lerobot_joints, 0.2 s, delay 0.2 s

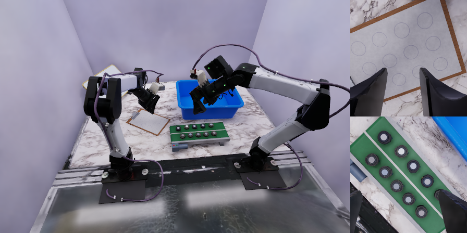R joints 52 71 72 -48 1 2, 197 -53 226, 43 53 -74, 77 -64 -1, 90. L joints -13 90 66 -39 22 36, 333 188 103, 31 -45 -83, -81 -58 1, 39. Camera -386 112 710, 73 -6 -68, -8 -100 0
{"right_j1.pos": 52.3, "right_j2.pos": 71.1, "right_j3.pos": 71.8, "right_j4.pos": -47.5, "right_j5.pos": 1.4, "right_j6.pos": 1.9, "right_grip.pos": 99, "left_j1.pos": -13.3, "left_j2.pos": 90.4, "left_j3.pos": 65.7, "left_j4.pos": -38.8, "left_j5.pos": 22.3, "left_j6.pos": 36.1, "left_grip.pos": 44}

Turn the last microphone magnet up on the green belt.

{"right_j1.pos": 51.9, "right_j2.pos": 70.9, "right_j3.pos": 73.1, "right_j4.pos": -48.2, "right_j5.pos": 1.0, "right_j6.pos": 0.9, "right_grip.pos": 100, "left_j1.pos": -13.3, "left_j2.pos": 90.4, "left_j3.pos": 65.7, "left_j4.pos": -38.8, "left_j5.pos": 22.4, "left_j6.pos": 36.1, "left_grip.pos": 44}
